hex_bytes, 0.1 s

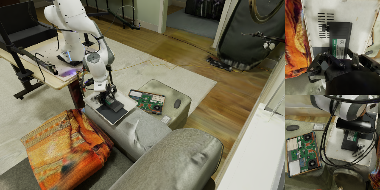R -217 800 834, 10 99 7, 69 -12 71, 75. Camera 1056, 0 67 75, 100 0 0

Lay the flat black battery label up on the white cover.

8008008008008008009D7
